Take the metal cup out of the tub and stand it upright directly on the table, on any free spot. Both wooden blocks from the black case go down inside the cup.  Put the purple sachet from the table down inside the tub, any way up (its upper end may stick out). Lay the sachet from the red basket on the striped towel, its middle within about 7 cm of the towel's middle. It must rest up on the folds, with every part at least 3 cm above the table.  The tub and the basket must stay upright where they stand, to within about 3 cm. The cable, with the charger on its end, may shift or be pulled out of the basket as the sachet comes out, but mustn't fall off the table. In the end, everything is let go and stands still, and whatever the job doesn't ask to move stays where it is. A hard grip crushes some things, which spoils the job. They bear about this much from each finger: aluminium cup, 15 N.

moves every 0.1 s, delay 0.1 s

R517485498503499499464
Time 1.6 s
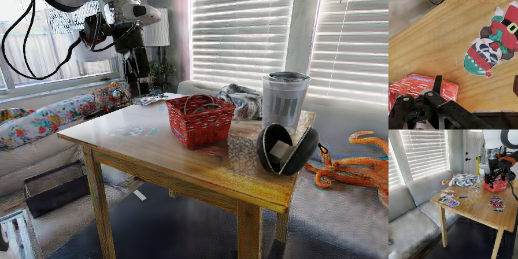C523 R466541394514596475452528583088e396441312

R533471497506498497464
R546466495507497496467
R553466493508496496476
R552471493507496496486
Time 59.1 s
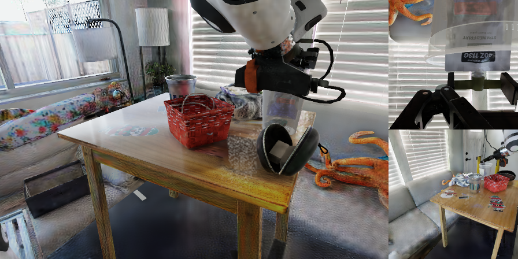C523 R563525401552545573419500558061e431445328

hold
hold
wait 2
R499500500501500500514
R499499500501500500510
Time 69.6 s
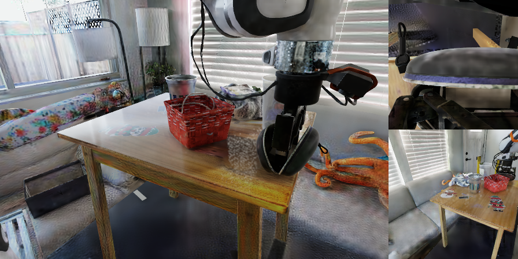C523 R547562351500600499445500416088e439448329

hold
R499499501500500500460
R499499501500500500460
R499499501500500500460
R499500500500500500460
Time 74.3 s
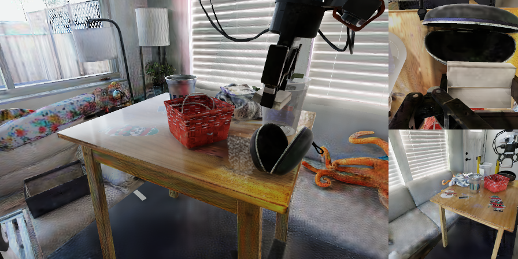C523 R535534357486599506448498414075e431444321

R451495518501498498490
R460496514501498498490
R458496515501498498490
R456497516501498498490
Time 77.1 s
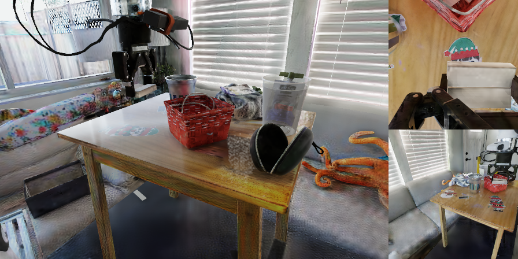C523 R465539393499600499464499407075e399442298

R459515520502499501490
R466512515
R465513516502499501490
R464514518502499502490
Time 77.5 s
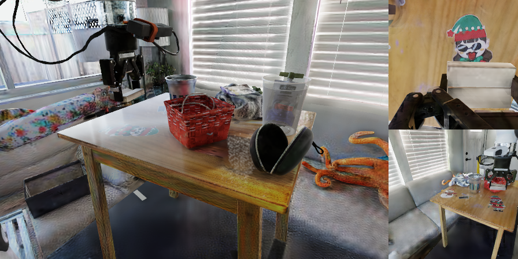C523 R455543398500600499466499406075e398442299

R460517521502499502490
R467514517
R468518518501499502490
R469521517500499502490
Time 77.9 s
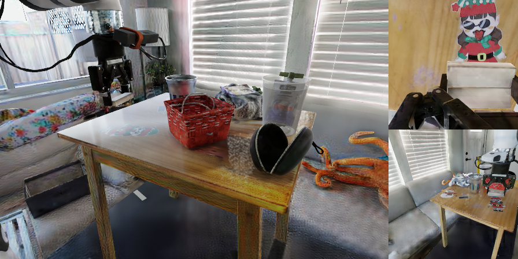C523 R446547403501600500468500405075e399441300

R469523518
R475519514
R482520509
R489520506
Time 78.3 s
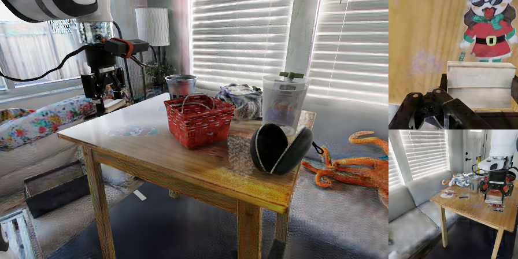C523 R440553407502600499469500405075e400441304

R492520503
R493518503
R492515502
R492513503
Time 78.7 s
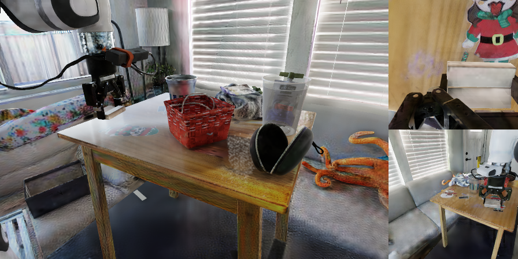C523 R440558407502600499469500405075e401440306

R492511502
R493511502
R493511502
R493510502
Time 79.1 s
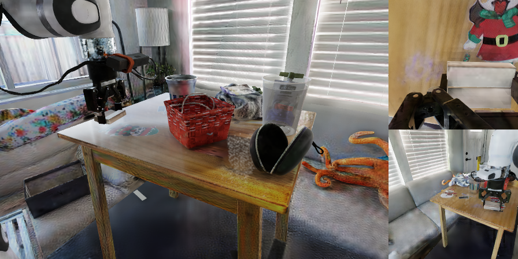C523 R439561407501600499469500405075e402440308

R493507502
R493504502
R493502502
R493501502
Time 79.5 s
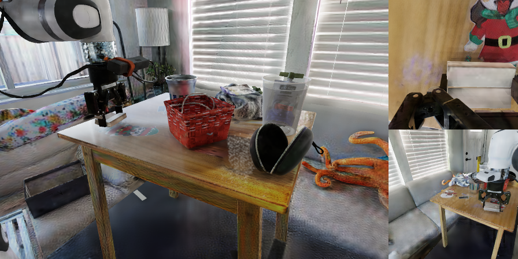C523 R439563407501600499469499405075e403440309

R494501501
R496500501
R499500500
hold
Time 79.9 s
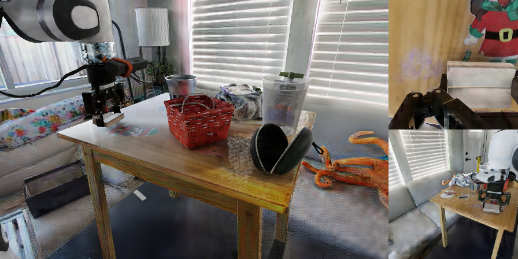C523 R437563408500600500468500405075e403440309

hold
hold
hold
hold
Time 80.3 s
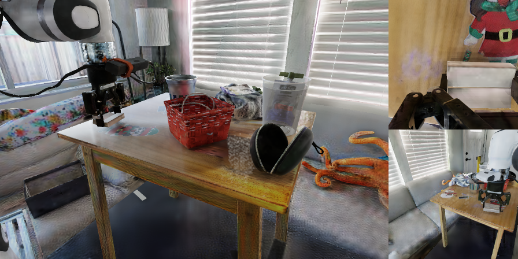C523 R438563408499600500468500405075e403440309

hold
hold
R500500500500499499514
R500500500500499499513
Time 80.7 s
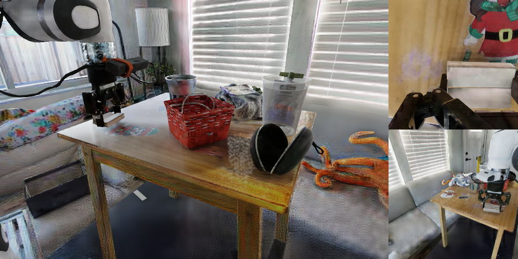C523 R438563408499600500468500405075e403440309

R500500499500499499513
R501500499500500499507
hold
hold
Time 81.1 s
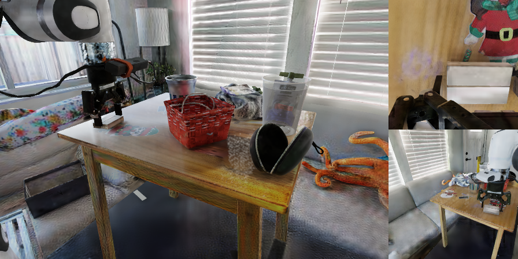C523 R437563408500600500468500405088e403440309

hold
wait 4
R501486500
R501473502
R501471503495506498500
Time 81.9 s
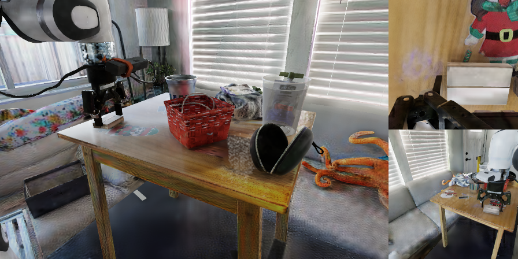C523 R438562408500600501468501405088e403440308

R501474503490512496500
R502480505486517495500
R502487508484520494500
R504491511483521494500
